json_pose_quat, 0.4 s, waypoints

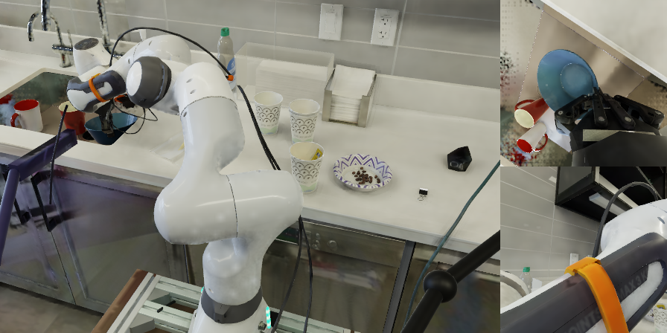R 530 632 -42, 21 11 -97, -83 -51 -23, 4. Camera -589 -246 790, 76 27 -58, 33 -94 -1
{"arm": {"position": [0.530, 0.632, -0.042], "rotation": [0.098, -0.866, 0.486, -0.063], "gripper": 0.004}}

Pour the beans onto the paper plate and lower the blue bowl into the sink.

{"arm": {"position": [0.534, 0.636, -0.073], "rotation": [0.105, -0.862, 0.493, -0.062], "gripper": 0.000}}
